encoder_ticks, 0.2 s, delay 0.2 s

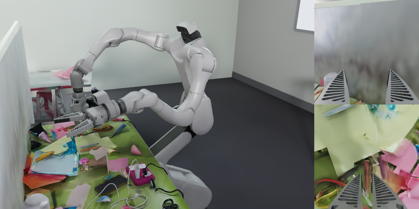R joints 37 -20 -147 -71 74 -36 41, 425 -230 32, 0 0 -100, 94 -35 0, 27. L joints 55 2 -14 -116 -3 48 -1, 608 391 329, 98 19 -11, 20 -98 8, 119. Base. Camera 741 1530 821, -40 -85 -34, -91 42 0
2475,1815,372,1239,2894,1640,2513,27,2676,2068,1885,723,2010,2590,2041,119,0,0,2048

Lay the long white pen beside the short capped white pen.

2534,1783,335,1144,2815,1715,2524,22,2676,2068,1885,723,2010,2590,2041,119,0,0,2048
